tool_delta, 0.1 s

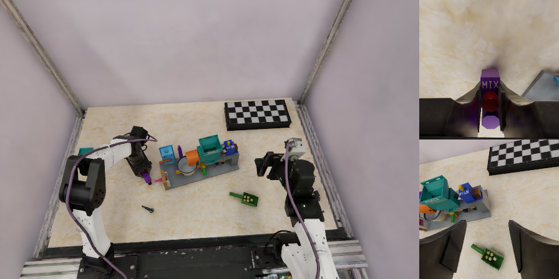R 202 757 427, -26 29 92, 94 30 17, 70. L -288 964 480, -10 98 16, 84 -1 55, 24. Camera 983, 0 83 56, 100 0 0

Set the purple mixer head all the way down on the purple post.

R499497500500500500496 L501501498500500499476
